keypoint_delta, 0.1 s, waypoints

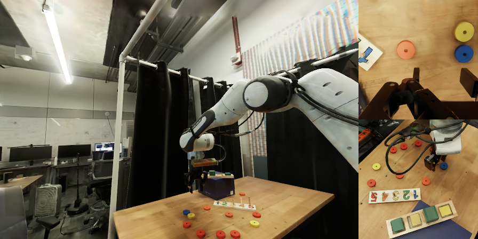R 81 280 839, -1 100 0, -94 -1 -35, 56. Camera 381, 1 -14 99, 100 5 0

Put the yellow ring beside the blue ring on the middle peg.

R470539449494499509512501494
